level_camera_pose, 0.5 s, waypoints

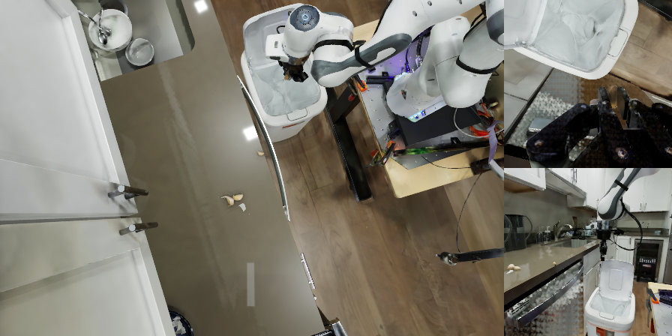R 127 1158 458, 0 100 -2, 66 -1 -75, 17. Camera 1149, 0 99 12, 100 0 0
R532790364500600498566499425017

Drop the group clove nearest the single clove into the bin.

R539822379499600500545500411000
